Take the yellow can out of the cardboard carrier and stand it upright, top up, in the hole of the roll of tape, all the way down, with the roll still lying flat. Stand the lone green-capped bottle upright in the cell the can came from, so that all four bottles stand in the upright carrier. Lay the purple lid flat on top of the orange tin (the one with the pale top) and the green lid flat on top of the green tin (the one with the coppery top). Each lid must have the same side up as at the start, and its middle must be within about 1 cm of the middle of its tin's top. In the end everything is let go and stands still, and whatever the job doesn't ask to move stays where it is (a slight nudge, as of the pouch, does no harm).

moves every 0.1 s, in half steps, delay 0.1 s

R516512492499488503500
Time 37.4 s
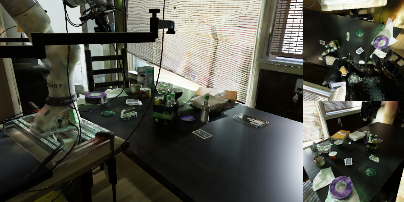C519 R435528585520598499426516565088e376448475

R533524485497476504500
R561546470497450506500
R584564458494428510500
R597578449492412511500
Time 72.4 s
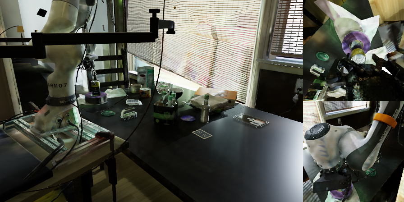C519 R400600637520598504493497600088e407461545

R565380443494498501500
R605410415492498502500
R633442391490498503500
R654468371490498503500
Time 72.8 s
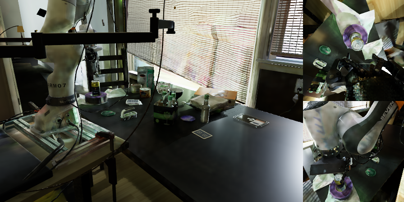C519 R410586636519598505494496600088e408455536

R663480367491496505500
R665484368494496506500
R663482368495496507500
R658480371497496508500
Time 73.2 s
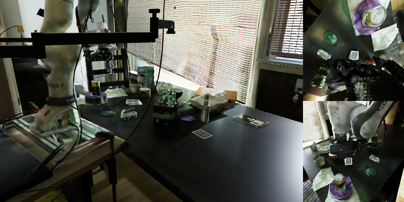C519 R437585622517598502494499600088e412451527

R656478375497496508500
R652480377497496508500
R649480380497496508500
R647482384497496508500
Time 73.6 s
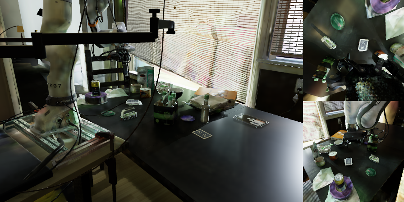C519 R464584607515599502494499600088e416449521

R647484388496496509500
R647484393496494509500
R649484401497494511500
R652490406498494513500
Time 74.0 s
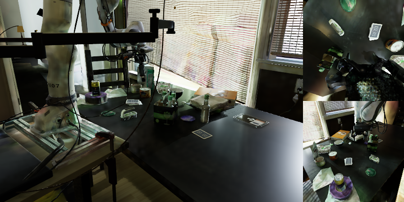C519 R491582591514599502494499600088e422449517

R651494409496496514500
R653496413497496515500
R652498415497496515500
R654498419498494517500
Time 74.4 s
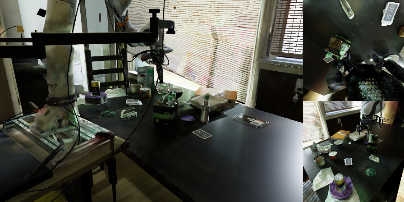C519 R517581576512599501495500600088e431452516

R655498421498494517500
R650498428499494516500
R645496432499496516500
R623496446502496517500
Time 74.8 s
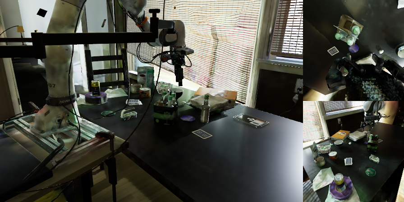C519 R542581562509600499494502600088e443459515

R605496458504494516500
R581496473503494514500
R562494481503494514500
R542492489505494513500
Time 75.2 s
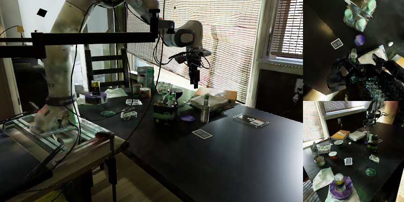C519 R560582553507600498494502600088e454468515

R530490493504496512500
R522488495506496511500
R517488493506496511500
R514490493506496511500
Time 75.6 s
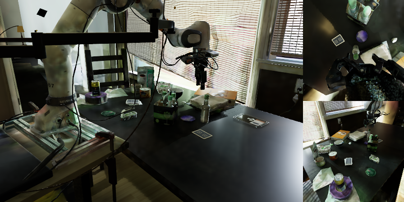C519 R568582550506600498494503600088e459473515

R513492491507496512500
R512496493507496512500
R512498493506494511500
R512504496506494511500
